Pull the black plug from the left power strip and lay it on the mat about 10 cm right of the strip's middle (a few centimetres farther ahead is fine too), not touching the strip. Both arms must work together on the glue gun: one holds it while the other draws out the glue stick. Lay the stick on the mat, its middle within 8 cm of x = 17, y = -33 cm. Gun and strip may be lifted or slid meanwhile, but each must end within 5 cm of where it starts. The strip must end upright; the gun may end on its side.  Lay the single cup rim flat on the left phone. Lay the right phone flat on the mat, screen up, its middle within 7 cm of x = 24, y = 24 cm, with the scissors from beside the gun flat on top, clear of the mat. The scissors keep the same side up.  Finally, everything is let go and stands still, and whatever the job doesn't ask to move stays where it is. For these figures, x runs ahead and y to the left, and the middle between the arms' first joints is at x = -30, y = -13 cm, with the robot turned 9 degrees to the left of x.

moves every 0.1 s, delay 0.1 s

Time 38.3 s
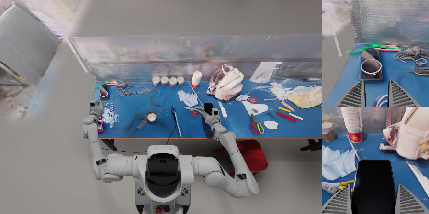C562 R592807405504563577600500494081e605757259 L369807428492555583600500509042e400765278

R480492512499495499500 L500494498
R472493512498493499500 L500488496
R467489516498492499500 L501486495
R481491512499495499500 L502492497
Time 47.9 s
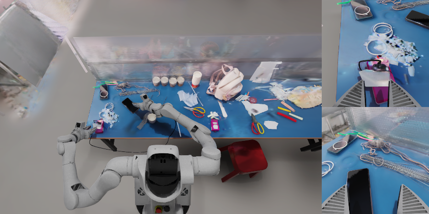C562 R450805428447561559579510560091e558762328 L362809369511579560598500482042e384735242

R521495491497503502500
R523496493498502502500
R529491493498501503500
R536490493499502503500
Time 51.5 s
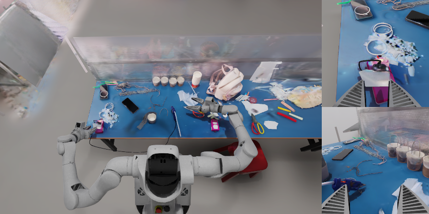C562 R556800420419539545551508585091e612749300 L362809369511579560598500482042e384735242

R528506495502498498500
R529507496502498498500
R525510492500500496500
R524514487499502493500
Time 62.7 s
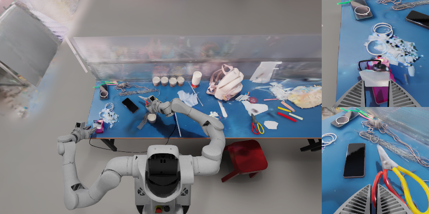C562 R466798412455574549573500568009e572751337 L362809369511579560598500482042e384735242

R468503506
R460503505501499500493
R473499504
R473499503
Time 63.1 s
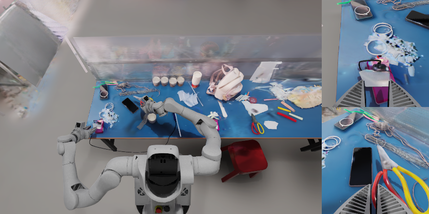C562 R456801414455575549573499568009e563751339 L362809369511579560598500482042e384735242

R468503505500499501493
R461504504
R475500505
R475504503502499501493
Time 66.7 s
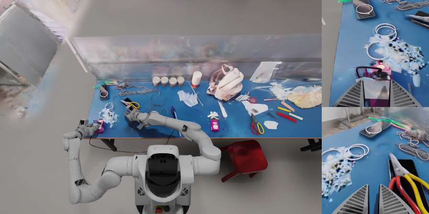C562 R420818408442563552567500575017e545758331 L364815376508579561599500487046e384741249

R481498470503493505500e505512487 L503505509
R480498469502493505500 L502505509500498500500
R481499468502493504500 L501505509
R480498467502493504500 L501505508e497499506
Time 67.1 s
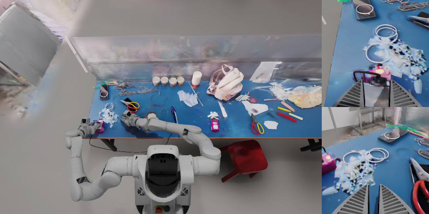C562 R412817396433557548559501581017e547762327 L365817380507579561599500489046e385743251

R481497469502493505500 L500505507e496497506
R481497470503493505500 L501504507
R481497469503493505500 L502504506
R481497470502493504500 L502502507
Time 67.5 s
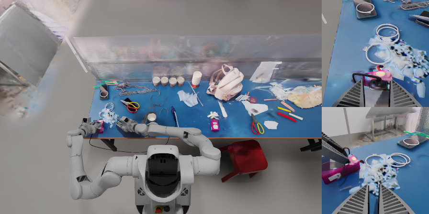C562 R404816384425550543550500586017e548765323 L365819382506579561600500490046e384743253

R478497471502494504500e494508486 L501502506
R475497472503494505500e490509483 L501502505
R477500474502495505500 L501502505
R473501480502498505500 L501500504
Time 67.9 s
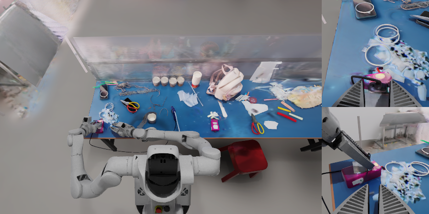C562 R395815373419543538542499591017e546767319 L365821384506579561599500490046e384743255

R468501486502500505500 L500499502
R467501487501500505500
R471501491501501504500
R475502494501502503500
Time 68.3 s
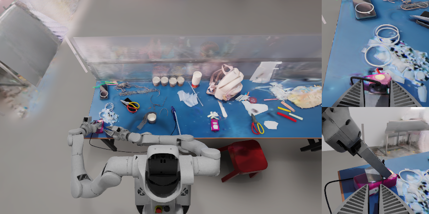C562 R383815368416537539542499591017e537768313 L365821384507579561599500490046e384743255

R478502495500502503500 Le497495500
R482501496 Le497494500
R486501496500501502500
R492500497e490499490
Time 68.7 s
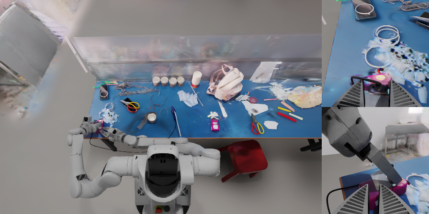C562 R375816367415533542544500590017e528767308 L365820384506579561599500490046e383742255

R494503499
R495504502
R495503504
R495502504
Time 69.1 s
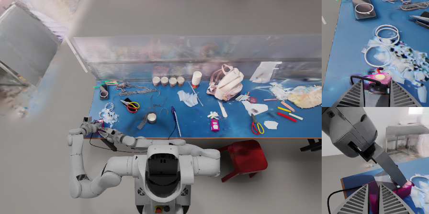C562 R373817366415533541544500590017e524766305 L366821384507579561599500490046e383742255

R496502504
R496502504
R496502504
R498500502
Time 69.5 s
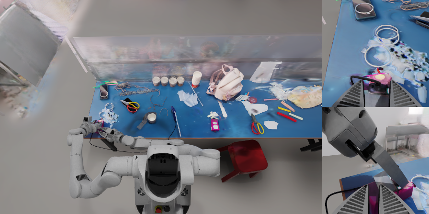C562 R371818367415533541544500590017e522765305 L366821384507579561599500490046e383742255

hold
hold
R501501502
R501501502
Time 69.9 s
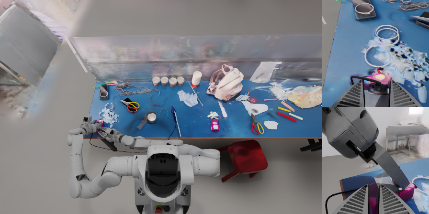C562 R371818367415533541544500590017e521764304 L365821384507579561599500490046e383742255

R501501502
R501501502
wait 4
R500501500 L500500500500500499495
R500502500 L500500500500500499495
R500503499 L501500501500500500490
R499502499 L501500501500500500490
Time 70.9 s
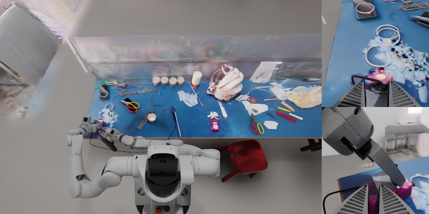C562 R371819368416533542544500590017e521764304 L365821384507579561600499490040e383742255

R499502498 L501500500500500500490
R498502498 L501500500500500500490
R499502498 L501500500500500500490
R499502498 L501501500500500500490
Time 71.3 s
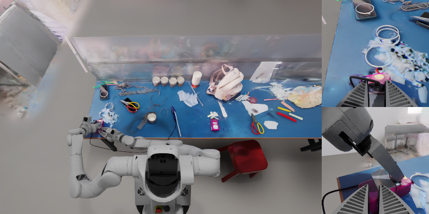C562 R371820368416533542545500589017e520764304 L365820384507579561599499490029e383742255

R499503498 L500501500500500500495
R500500500 L500500500500500500495
L500500500500500500495
L500500500500500500505
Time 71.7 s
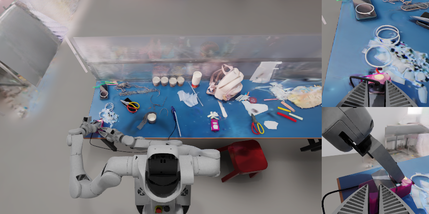C562 R371820368415533542544500590017e519764303 L365820384507579561600499490029e383742255

hold
R500501501
hold
hold
hold
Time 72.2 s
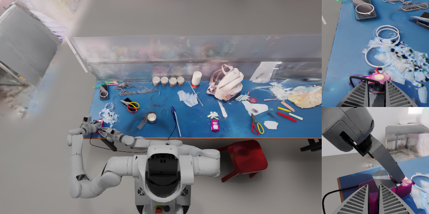C562 R371820368415533542544500590017e520764303 L365820384507579561599499490029e383742255

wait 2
L500497500
L500495500
L500490499
L501486499502500500500
R505496500 L504479497504501500500
R509490499 L507477492505501499500
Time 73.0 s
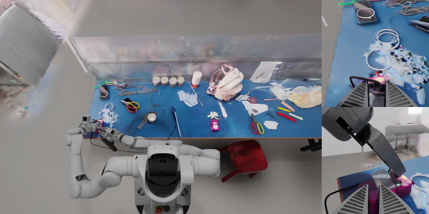C562 R371820368415533542544500590017e521764304 L365816384506578563600500490029e383742253

R521489498 L508477492505501499500
R532492497 L510481492505501499500
R539495497 L511481493505501499500
R539495498 L516486493503500499500e507498483
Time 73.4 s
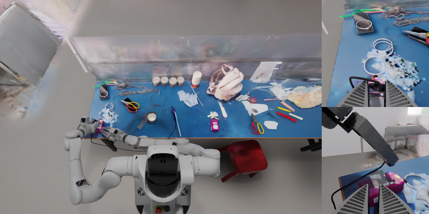C562 R382815367415533542544500590017e535769308 L368806381508572569599500489029e386742246

R539495499499500499500e541510503 L521491494502500499500e506499486
R537495499498500498500e537507501 L520495493
R536494502496499497500 L524497494
R536493505494498495500 L528499494
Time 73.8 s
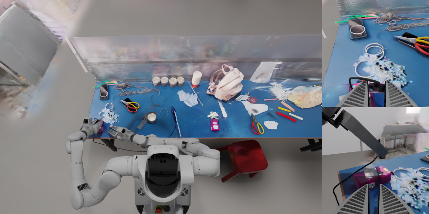C562 R394813367416535541544501590017e548772310 L376803380508571570599500489029e389743242

R532492509495498495500 L528501495
R530490511493498494500 L527501496
R531489515490497492500 L530500496e507503493
R528488516492497492500 L528500497e505501493
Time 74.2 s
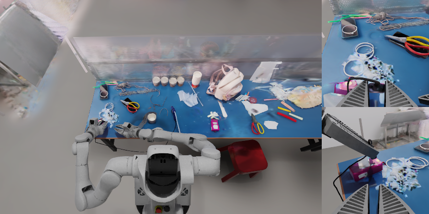C562 R409810371418548533542510590017e558768318 L389802379508571570599499489029e393746240

R528489516493497492500e504487521 L521506496
R529489515491496492500e501485522 L519510498
R527491513492496492500 L516510499498500500500
R528491515494497492500 L508514501e495498506
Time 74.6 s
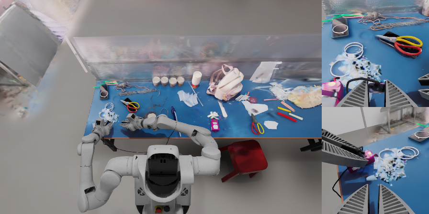C562 R420805377423560523539516591017e560762327 L397806378509572569599499489029e394747240

R531490517495498491500 L503518505497500501500e490495509
R530490518496498492500 L500521505496500501500
R530491518497497493500 L498521506497500501500
R531491517498498493500 L497521506497500500500
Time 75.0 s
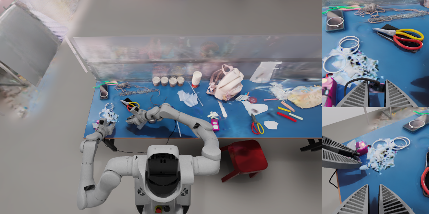C562 R432802383429569515537518591017e561755336 L399814379509575566599499488029e392747243

R528491517499499494500 L495517507497500501500
R520493511500499496500 L495512507e490493510
R510496506e510485511 L495513505498499501500e489492508
R503498501e509487509 L497515504
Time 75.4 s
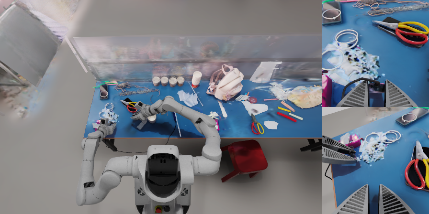C562 R440801387433573513537517591017e563749341 L398819381508577564599499489029e389747247

R500496505 L497513504498500501500
R499496503 L497509505
L496507504
L496506503499500501500e492492506
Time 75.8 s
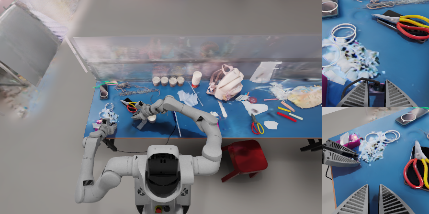C562 R440800388434573514537516591017e566746343 L399824382508578562599499488029e387746250

Re504492505 L496503503e491490505
Re505491506 L497503501
R500496505 L499506499
L499507499
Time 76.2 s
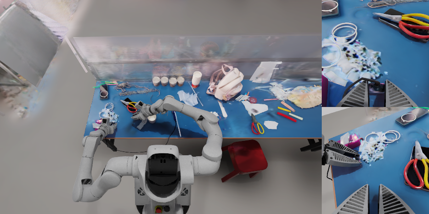C562 R440800388433573514537517591017e567745344 L398825383508579561599500488029e386744251

L498507500
L497504500e496494501
L497502500e496493500
L498501499
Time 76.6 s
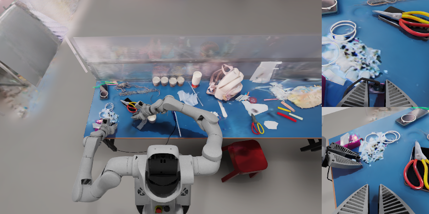C562 R440800387433573514537516591017e567745344 L398827383508579561599500488029e385744252

hold
hold
hold
hold
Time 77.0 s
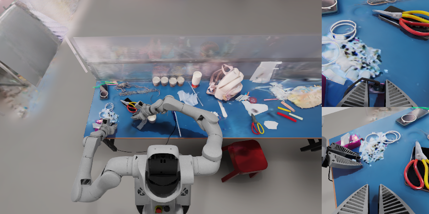C562 R440800387433573514537517591017e567744344 L398827383508579561599500488029e385743252

hold
hold
hold
hold
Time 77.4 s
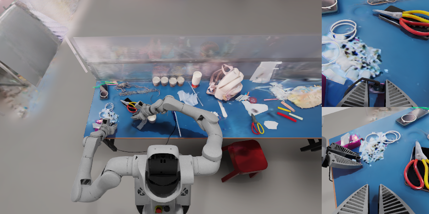C562 R440800387433573514537517591017e567744344 L398828383508579561599500488029e385743252

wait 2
L500501499500500500514
L501501499500500500508
L501499496
L500496493
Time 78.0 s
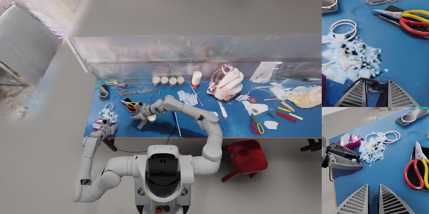C562 R440800387433573514537517591017e567744344 L397828383507579561599500488038e385743251

L501495491
L502496490
L502494487e497488489
L501493484e497485487
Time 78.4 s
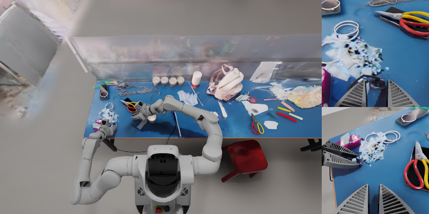C562 R440800387433573514537517591017e567744344 L397825379507578562599499489037e385740247

L499492484
L500491484
L503495489
L504501493
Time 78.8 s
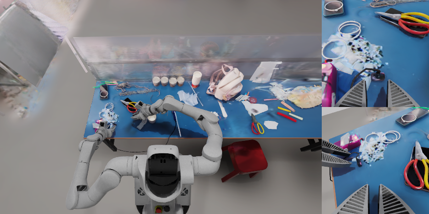C562 R440800387433573514537517591017e567744344 L396821375507578562599500489037e384737243

L503502497
L503501498
L503501498
L503501498
L502501499
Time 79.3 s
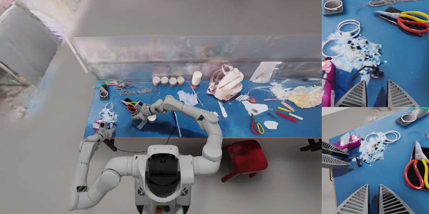C562 R440800387433573514537517591017e567744344 L396821374507579561599500489037e385736242

hold
hold
hold
R514495503500500494540
R528489506501501488540
